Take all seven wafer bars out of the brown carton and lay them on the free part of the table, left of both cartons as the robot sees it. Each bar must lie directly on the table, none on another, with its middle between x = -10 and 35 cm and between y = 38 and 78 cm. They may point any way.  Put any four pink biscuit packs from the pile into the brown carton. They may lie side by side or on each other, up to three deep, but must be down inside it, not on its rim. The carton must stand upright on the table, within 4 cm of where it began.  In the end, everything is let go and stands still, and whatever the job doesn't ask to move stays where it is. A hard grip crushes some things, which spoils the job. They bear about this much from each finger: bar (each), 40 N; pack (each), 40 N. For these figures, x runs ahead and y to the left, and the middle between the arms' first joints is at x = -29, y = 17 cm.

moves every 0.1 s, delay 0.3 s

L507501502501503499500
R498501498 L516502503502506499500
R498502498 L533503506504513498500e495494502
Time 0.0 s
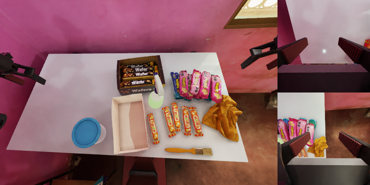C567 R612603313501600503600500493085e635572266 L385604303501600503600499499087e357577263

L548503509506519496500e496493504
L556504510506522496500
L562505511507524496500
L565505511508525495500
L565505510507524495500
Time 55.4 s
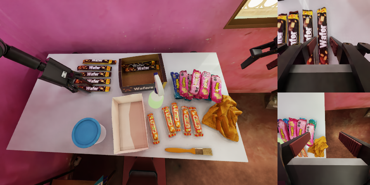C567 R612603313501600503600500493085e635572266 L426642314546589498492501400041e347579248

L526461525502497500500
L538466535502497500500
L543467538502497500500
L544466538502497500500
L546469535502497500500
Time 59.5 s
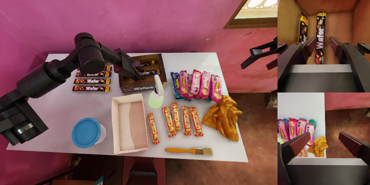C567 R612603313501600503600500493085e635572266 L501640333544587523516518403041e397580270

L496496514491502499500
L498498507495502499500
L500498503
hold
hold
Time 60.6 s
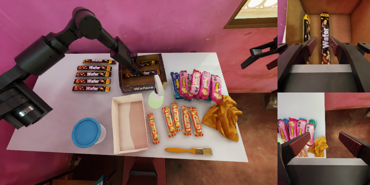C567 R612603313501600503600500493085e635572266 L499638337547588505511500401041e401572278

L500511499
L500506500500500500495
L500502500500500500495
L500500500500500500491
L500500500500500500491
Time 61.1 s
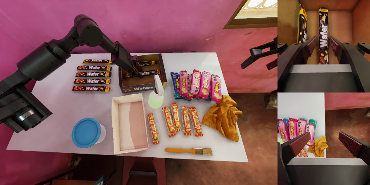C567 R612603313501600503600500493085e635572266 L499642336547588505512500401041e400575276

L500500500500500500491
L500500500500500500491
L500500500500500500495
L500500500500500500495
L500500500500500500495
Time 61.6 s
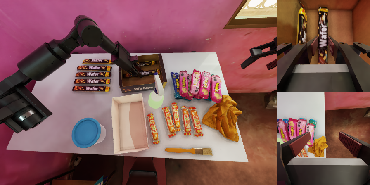C567 R612603313501600503600500493085e635572266 L499642336547588505512500401030e400575276

L500500500500500500506
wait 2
L499492500
L499485500
L500478500500496501500
L500473500500492501500
L502482496501481501500
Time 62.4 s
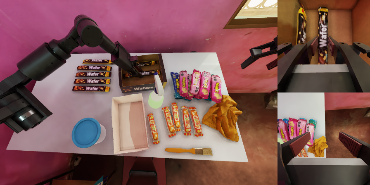C567 R612603313501600503600500493085e635572266 L499641335546588505511500401030e400575276

L505493492500470501500
L505499488500469503500
L506497487500469503500
L505484492492483513500
L504472496482496522500e567428546
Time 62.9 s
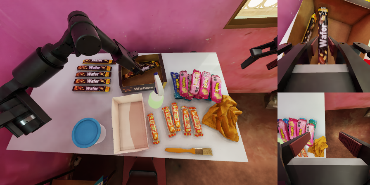C567 R612603313501600503600500493085e635572266 L499632335539590521548499412030e402575274

L487459500488504513500e527444539
L465455501497510504500
L450467494500512500500
L447473490502514497500
L443487481502515495500
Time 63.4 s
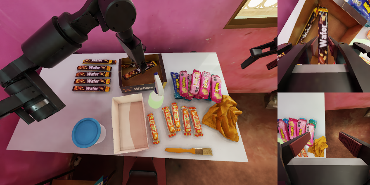C567 R612603313501600503600500493085e635572266 L496621330515598512562500421030e418562281

L441498474502515493500
L440504470502515493500
L440505469502516493500
L440505469501516493500
L441505469501515493500
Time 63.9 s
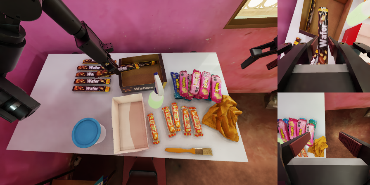C567 R612603313501600503600500493085e635572266 L468611321526596509536499407030e390570279

L444509471501513493500
L447513473501512494500
L460526479501509495500
L472538485500506495500
L486548491499502497500
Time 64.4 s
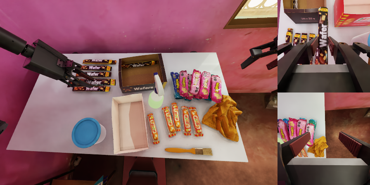C567 R612603313501600503600500493085e635572266 L438615306540592501505500400030e358578260

L496553496498499498500
L500541497
L500528497
L500519499
L501514499
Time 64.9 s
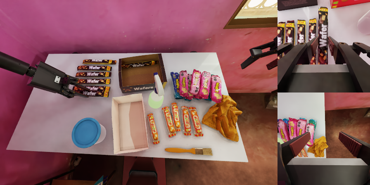C567 R612603313501600503600500493085e635572266 L428635302546589499496500400030e348583240

L501507500500499499514
L500502500500499499512
L500501500500500500509
hold
hold
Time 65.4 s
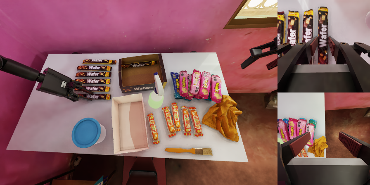C567 R612603313501600503600500493085e635572266 L428643302546589499497500400036e348585236

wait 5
L500493499
L500486500
L503474506
L507464511
L518465527502499500500
L527469540502498500500
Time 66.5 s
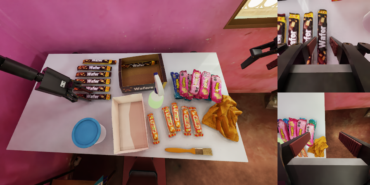C567 R612603313501600503600500493085e635572266 L429640301547588498497499400041e349584239

L531470545502498500500
L532471546502498500500
L533471546502498500500
L533471546502498500500
L537475540502498500500
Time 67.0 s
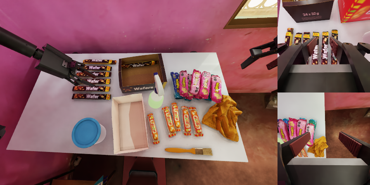C567 R612603313501600503600500493085e635572266 L440623318547588502501501400041e358580258

L541478534502497500500
L548484525502498500500
L554489518502498500500
L559493511502498500500
L561496507502498500500
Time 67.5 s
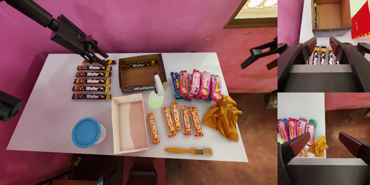C567 R612603313501600503600500493085e635572266 L459611338546589506506504400041e376571277

L547507504
L531517502
L514519500
L504517499
L501510500
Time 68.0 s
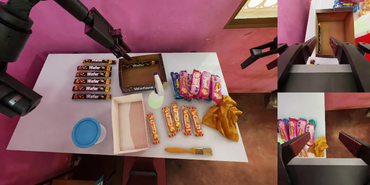C567 R612603313501600503600500493085e635572266 L486609342546588510510507401041e394567283

L500503500
hold
hold
hold
L505506501503498503500
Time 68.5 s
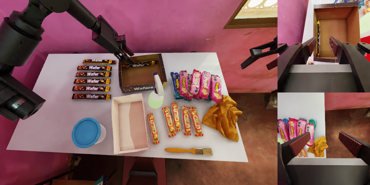C567 R612603313501600503600500493085e635572266 L488616342546588510510506401041e397569281

L509511502505497507500
L519523503510497516495
L526533505515495523495
L522531505512498517500
L514528506507500509500
L504523506503499504500
L502517502
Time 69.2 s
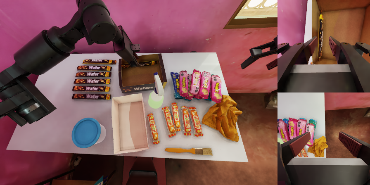C567 R612603313501600503600500493085e635572266 L496627344523593528514525404036e409568280

L500512502e497498502
L499511500e495497503
L499506497
L500501493
L501501489
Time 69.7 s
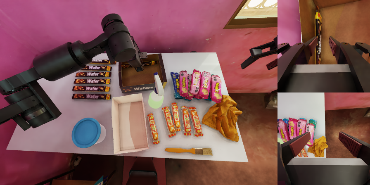C567 R612603313501600503600500493085e635572266 L499637346518593533513531406036e414568278

L500502488
L499498494
L499493500e497493507
L500494506e498490508
L499497511
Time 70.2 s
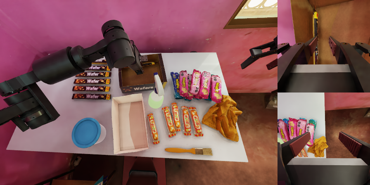C567 R612603313501600503600500493085e635572266 L499638342518593533513531406036e413569278

L499499506
hold
hold
hold
hold
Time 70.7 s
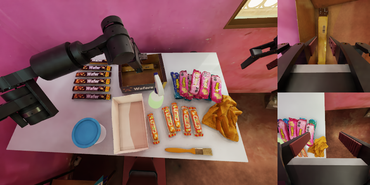C567 R612603313501600503600500493085e635572266 L499636344517593532513531406036e412567280

hold
L500503502496500503500
L499506504493501505500
L501506504495500504500
L502507502497500502500
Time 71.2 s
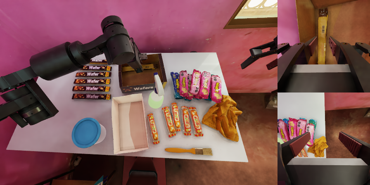C567 R612603313501600503600500493085e635572266 L499637344516594531512530405036e413566280

L501508501
L500508501
L500505495e496498502
L501501490e494499502
L501500485
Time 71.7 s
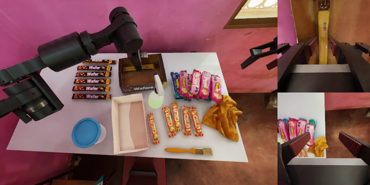C567 R612603313501600503600500493085e635572266 L498640347512596525511524404036e419561282

L502501480
L502501481
L501501483
L501495490
L500490497e497492506
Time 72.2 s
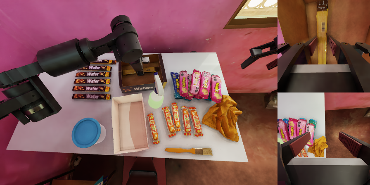C567 R612603313501600503600500493085e635572266 L500641339512596525510524404036e417563281

L499492501496501493500e479497507
L497495503493502486500
L494497503490502480505
L491499504488502477505
L492499504490500483505
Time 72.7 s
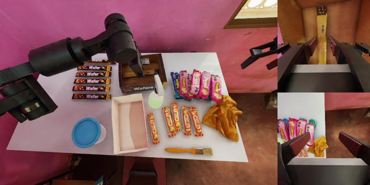C567 R612603313501600503600500493085e635572266 L500638335519596521509519402036e412564282

L494500503494499490500
L498500501497500495500
hold
hold
hold
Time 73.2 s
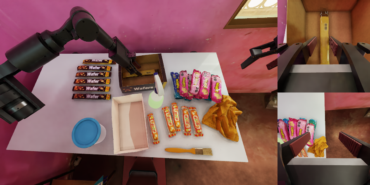C567 R612603313501600503600500493085e635572266 L497637337546589505509501400040e395569281

hold
L500504499
L500509498
L499511499
L499512500
L500508499500500500495
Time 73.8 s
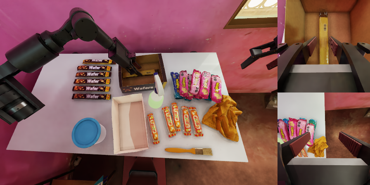C567 R612603313501600503600500493085e635572266 L497638337547588505509500400040e395569281

L500503499500500500495
L500500500500500500491
L500500500500500500491
L500500500500500500491
L500500500500500500491
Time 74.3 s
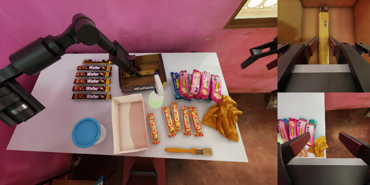C567 R612603313501600503600500493085e635572266 L497642337547588505510500400035e394570280

L500500500500500500495
L500500500500500500495
L500500500500500500495
L500500500500500500506
hold
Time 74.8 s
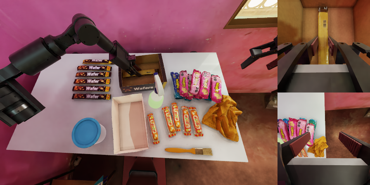C567 R612603313501600503600500493085e635572266 L497642337547588505510500400029e395570280

hold
L501492500
L502485500
L503478500500497500500
L505472499500494500500
L506481495501482501500
L507492490500470502500
L507499486500469503500
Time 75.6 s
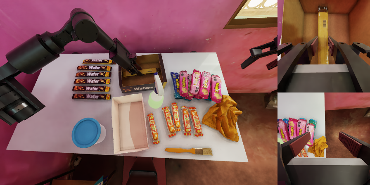C567 R612603313501600503600500493085e635572266 L498636336546588505513499401029e395570280

L508499485501469502500
L507487490493481511500
L506476494484492520500
L492462499488501514500
L472458500494508507500
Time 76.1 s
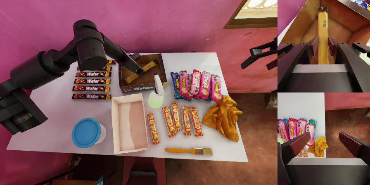C567 R612603313501600503600500493085e635572266 L500632332531592525563500422029e400573277

L458464494498511502500
L450469492501512499500
L447482481502513496500
L445495472502514494500
L444502466502514494500
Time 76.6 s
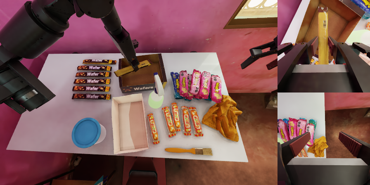C567 R612603313501600503600500493085e635572266 L488614328516598510555500416029e409559286

L444504464501513494500
L445505464501513494500
L445505464502513494500
L444504463502513494500
L443504463501512494500
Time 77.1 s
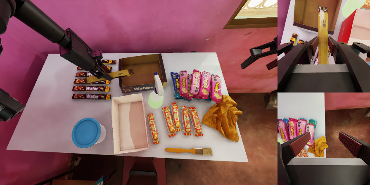C567 R612603313501600503600500493085e635572266 L460611313529595507530498405029e376570277

L447508465501511495500
L451513467500510495500
L464526475500507495500e473507440
L474538482500504496500e486510444
L487548490499501497500
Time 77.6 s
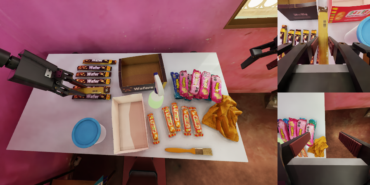C567 R612603313501600503600500493085e635572266 L432614296541591502503500400029e345575252

L496553495498499498500
L500541497
L500528498
L501519499
L501514499
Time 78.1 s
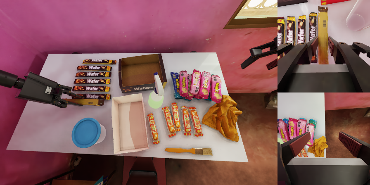C567 R612603313501600503600500493085e635572266 L423635290546589499496501400029e338579229

L500508499500500499514
L500502500500500499513
L500500500500499500509
hold
hold
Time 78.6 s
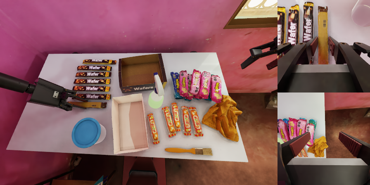C567 R612603313501600503600500493085e635572266 L423643290546589499496501400036e339580225

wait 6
R493500500 L500494500
R486501499501501500500 L500488500
R470502499503501500494 L498474500
R457503498504501500494e485502504 L495462501
R446504497504501500488e480500506 L487454502500501500524
